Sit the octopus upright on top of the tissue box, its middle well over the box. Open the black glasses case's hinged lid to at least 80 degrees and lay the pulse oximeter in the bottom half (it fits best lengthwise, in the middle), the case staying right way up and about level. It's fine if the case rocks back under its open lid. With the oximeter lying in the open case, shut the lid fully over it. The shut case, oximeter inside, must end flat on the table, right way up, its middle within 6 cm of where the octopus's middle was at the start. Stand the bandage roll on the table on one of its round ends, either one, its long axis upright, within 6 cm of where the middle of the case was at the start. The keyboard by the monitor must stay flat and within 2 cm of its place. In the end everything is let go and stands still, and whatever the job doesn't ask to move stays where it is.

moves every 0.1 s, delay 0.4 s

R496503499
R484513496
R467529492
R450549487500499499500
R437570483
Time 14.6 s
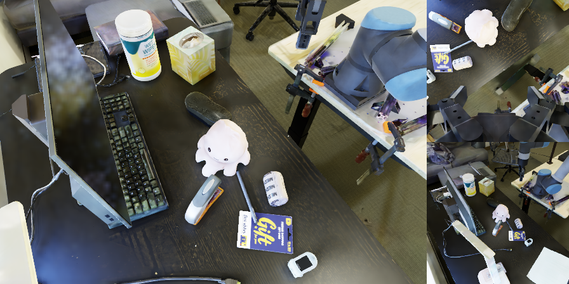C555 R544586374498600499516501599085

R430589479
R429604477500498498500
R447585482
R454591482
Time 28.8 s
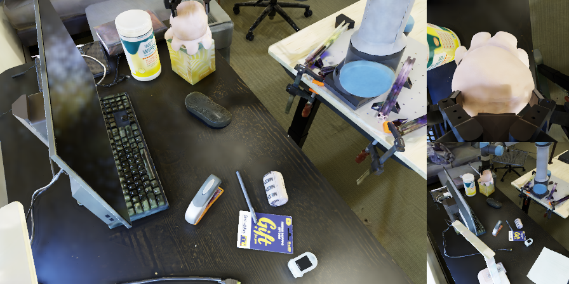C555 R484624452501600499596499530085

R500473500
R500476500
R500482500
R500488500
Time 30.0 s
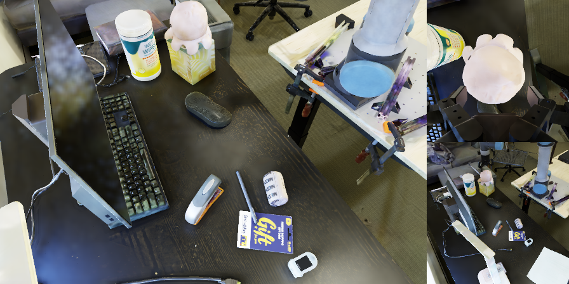C555 R484612452501600499596500530085

R497493473500491500500
R495479422500476500500
R497472396500468500500
R498475408500472500500
R501482434500480500500
R501489462500488500500
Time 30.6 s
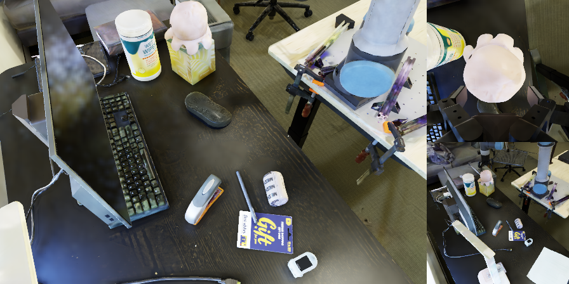C555 R484611450500600500595500531085

R501494481500494500500
R501497491
R500499496
hold
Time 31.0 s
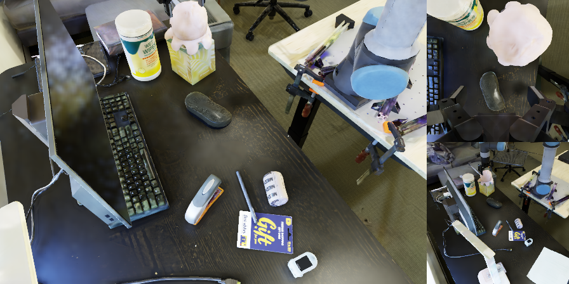C555 R483606429500600500586500552085

hold
hold
hold
R499507499
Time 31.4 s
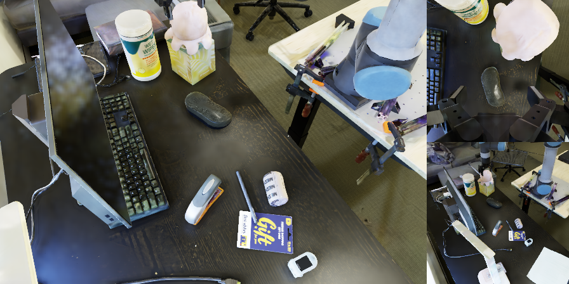C555 R483605426500600500584500555085

R497527492500497500500
R496555480500493500500
R498587467500489500500
R505613454500486500500
R506595461500488500500
R516604455500487500500
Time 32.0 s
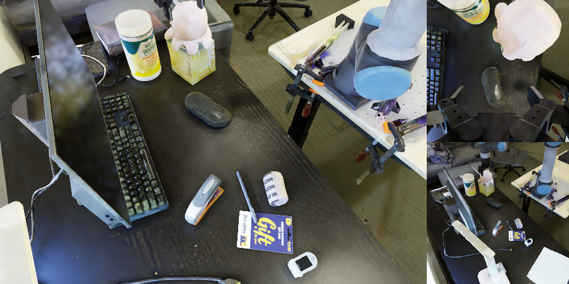C555 R483606425500600500583500556085

R526606451500486499500
R536607449500485499500
R540599451500486499500
R537578461500488499500
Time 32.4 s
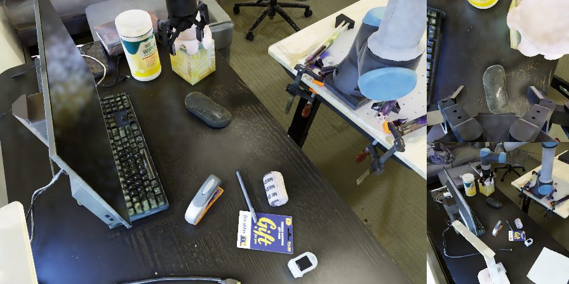C555 R482625417500600500578500563085

R528552474500492499500
R519532485500495499500
R512518492
R507510496
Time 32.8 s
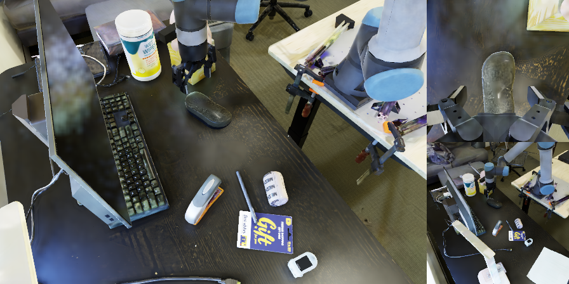C555 R489652404500600500569500572085

R505506498
R503505499
R503504500
R502503500
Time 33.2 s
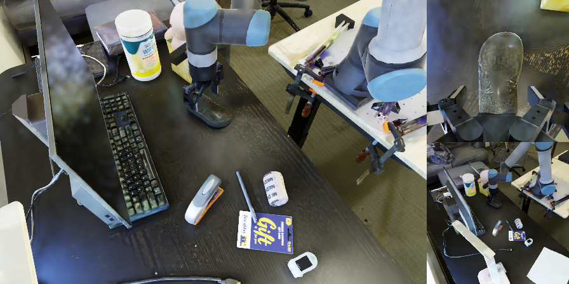C555 R494661400500600500565500576085

hold
hold
hold
hold
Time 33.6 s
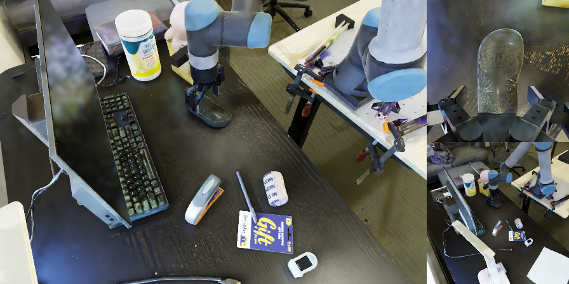C555 R494662399500600500565500576085

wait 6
R499505500
R498511501500501501500
R498517501
R498521501500502500500
R499523501
R500522501
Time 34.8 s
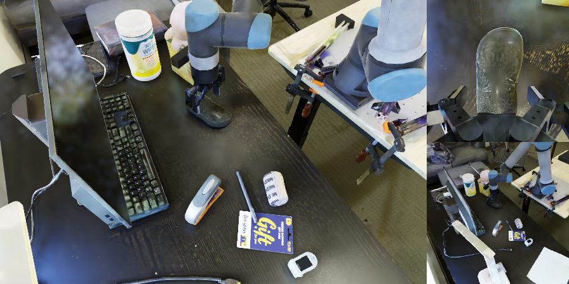C555 R495663399501600500565500576085

R501521500
R501520500
R501516500
R501513500
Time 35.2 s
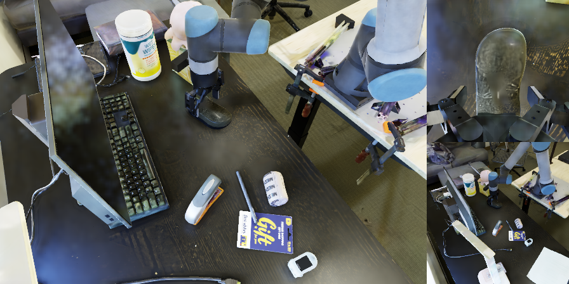C555 R494667399500600500566500576085

R501511500
R502508500
R502506500
R502504500500501500460
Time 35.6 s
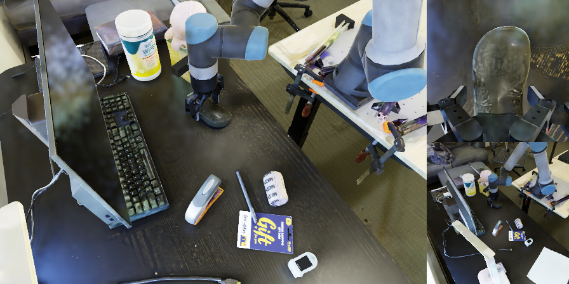C555 R494671399500600500566500575085

R502503500500501500460
R502502500500501500460
R502502500
R501501500500500500460
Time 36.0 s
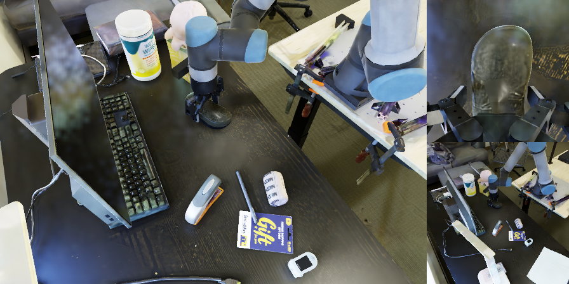C555 R494673399500600500566500575085

R501501500500500500460
R500500500500500500460
R500500500500500500460
hold
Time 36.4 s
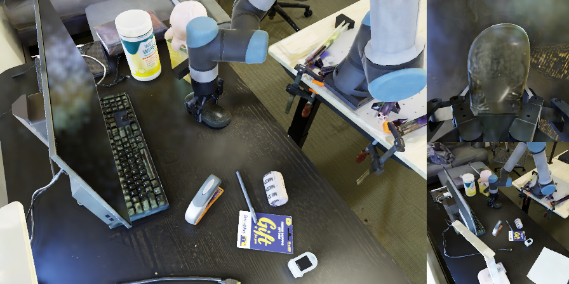C555 R494673399500600500567500575064

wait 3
R500494500
R500488500
R500482500
R500477501
R499474501
R498477501
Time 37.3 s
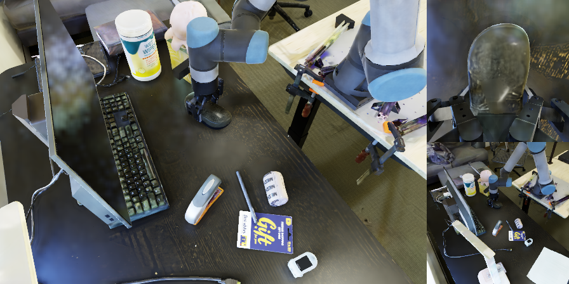C555 R494673399500600500567500574064

R497482501
R497487501
R497491501
R497493501
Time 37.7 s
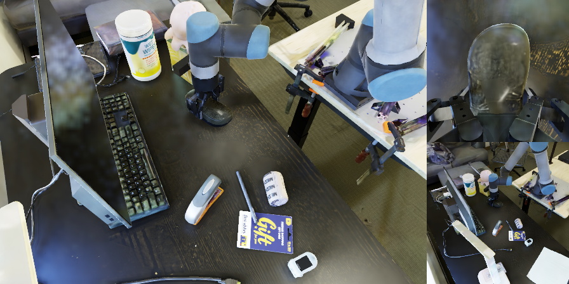C555 R495670399501600500567500574064

R497495501
R497496500
R498498500
hold
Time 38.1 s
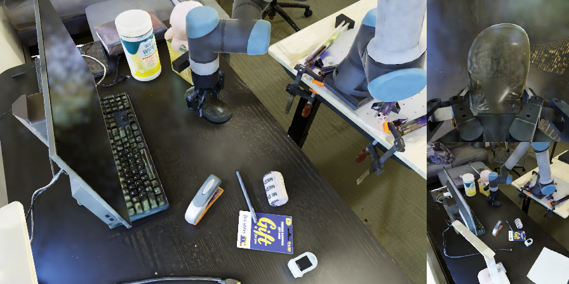C555 R495666399501600500567500574064

hold
hold
R501502500
hold
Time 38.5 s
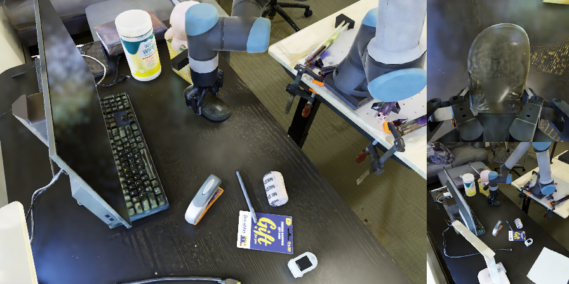C555 R494665400500600500567500574064

hold
R501502500
R501502500
R502502500
R501501500
R501501500
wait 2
R502500494500506500490
R504500488500512500490
R505500485500515500490
R506500481500518500490
R506499479500520500490
R505499479500520500490
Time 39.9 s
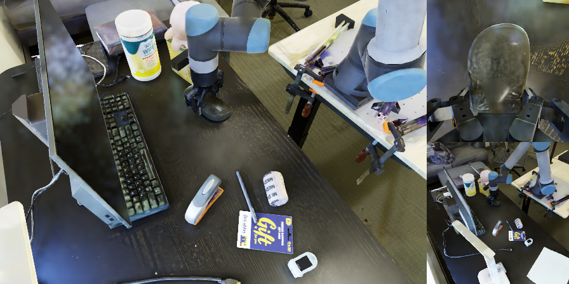C555 R494665400500600500567500574064

R505498478500521500490
R506498477500522500490
R506498479500520500490
R506498478500521501490
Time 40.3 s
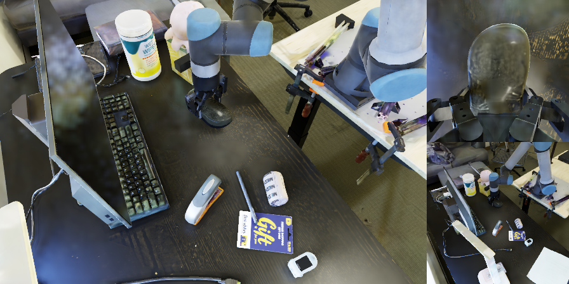C555 R496666395500600500577500563064

R506498477500521501490
R506498479500520501490
R506498478500521501490
R506497477500522501490
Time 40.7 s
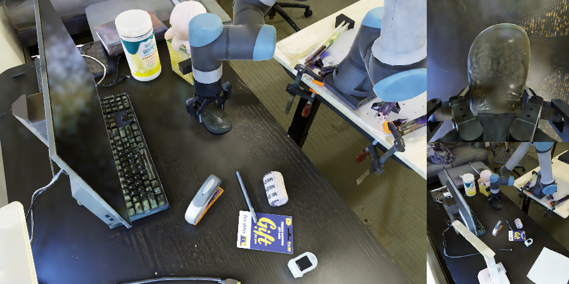C555 R497666391501600500586499550064

R505497478500520501490
R505497478500521501490
R505497477500521501490
R505497479500520500490
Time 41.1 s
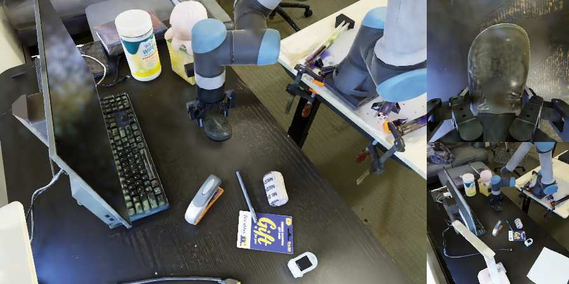C555 R499666385501600500594499533064

R505497478500521500490
R505497477500522500490
R505498478500521501490
R505498477500521501490
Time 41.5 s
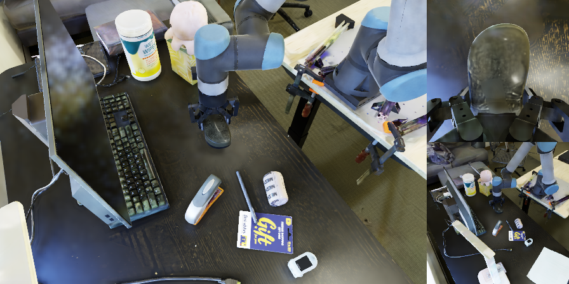C555 R500666380501600500599499516064

R505498477500522501490
R505498478500520501490
R505499478500521500490
R505499477500521500490
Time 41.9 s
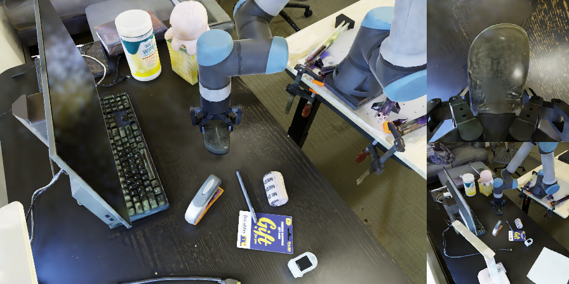C555 R502666375501600500600499498064

R504499479500520500490
R504499478500521500490
R504499478500520501490
R505499479500520501490
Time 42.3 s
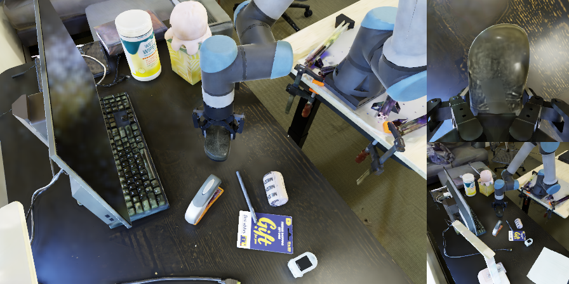C555 R504666370500600500598500480064

R503499483500515501490
R502503488500511500490
R500506492500506500490
R499509495500503500490
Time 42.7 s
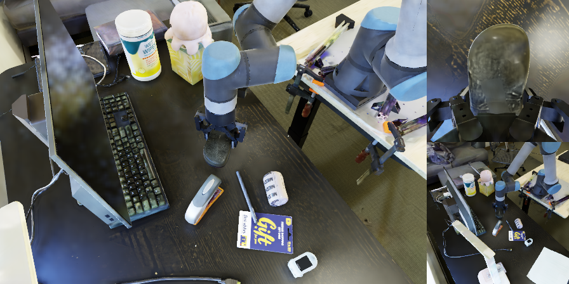C555 R505666366501600500594499466064

R498510497
R498510498
R498510498
R499507498
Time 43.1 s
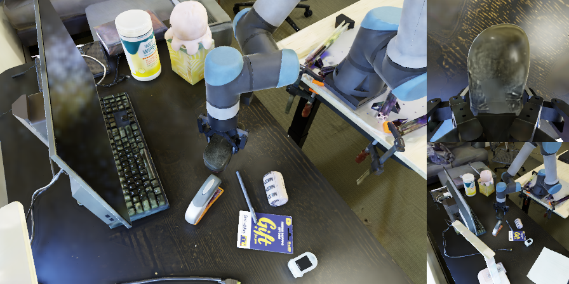C555 R506667363501600500589499454064

R499507498
R500507498
R500507499
R500506499
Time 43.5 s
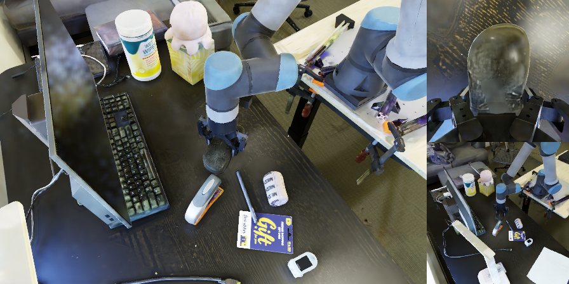C555 R506670362501600500589499454064

R500505499
R500505499
R500503499500500500514
R500502499500500500514
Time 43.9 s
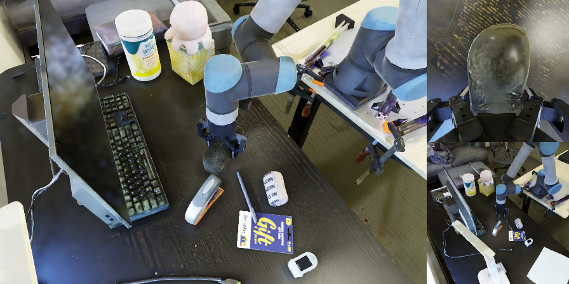C555 R505671362501600500589500453064

R500501499500500500514
R500500499500500501514
R500500499500500501514
hold
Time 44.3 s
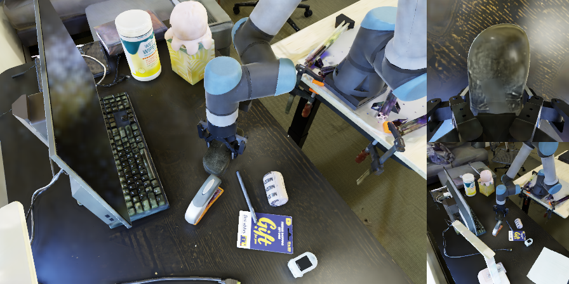C555 R505673362501600500589500453064

hold
hold
hold
hold
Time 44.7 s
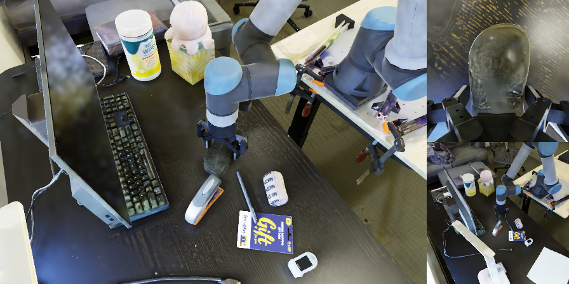C555 R505673362500600500589500453078

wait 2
R500494500
R500488500
R500487500
R499488500
R498491500
R498494500
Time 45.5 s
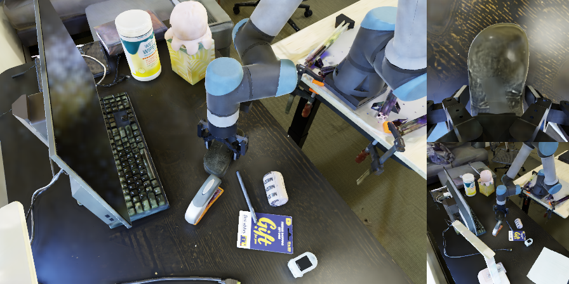C555 R506673362500600500589500453078

R498495499
R498496499
R498498500
hold
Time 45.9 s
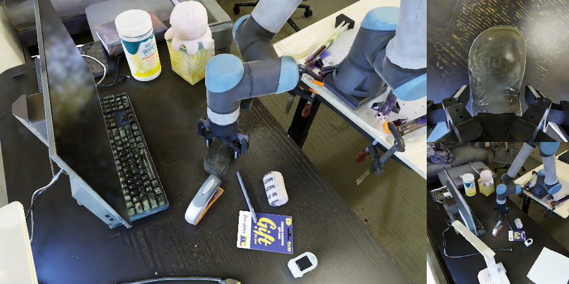C555 R506671362500600500589500453078

hold
hold
hold
R500501500500500500460
